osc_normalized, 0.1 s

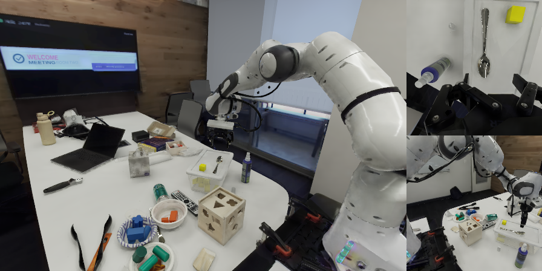R 696 -196 212, 1 2 -100, 85 53 1, 87. Camera -15 572 669, 70 -63 -35, -66 -75 3

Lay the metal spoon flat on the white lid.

[0.003, -0.001, 0.001, 0.000, 0.000, 0.000, -1.00]
